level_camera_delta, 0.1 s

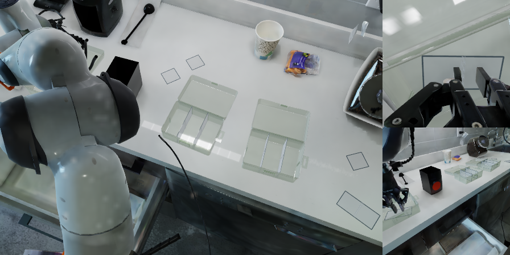R -427 936 628, 1 100 -2, 70 -2 -71, 22. Camera 962, 0 89 45, 100 0 0

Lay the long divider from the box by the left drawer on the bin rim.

R496507503503502502499
